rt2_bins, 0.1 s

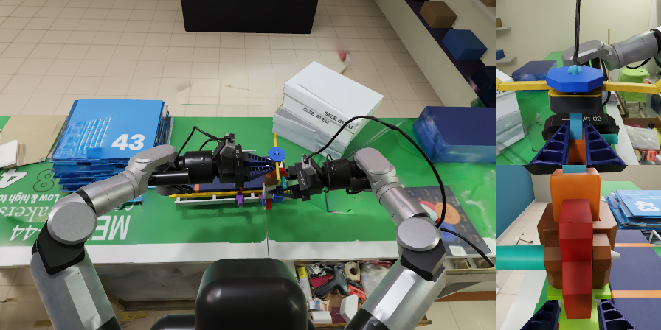R 447 -115 193, -4 98 -21, 100 4 3, 34. L 444 -109 304, 4 -100 3, -100 -4 -3, 16. Camera -5 -1 922, 59 -6 -81, -4 -100 4

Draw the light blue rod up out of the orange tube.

0 127 128 128 128 128 129 255 128 128 128 127 128 128 255
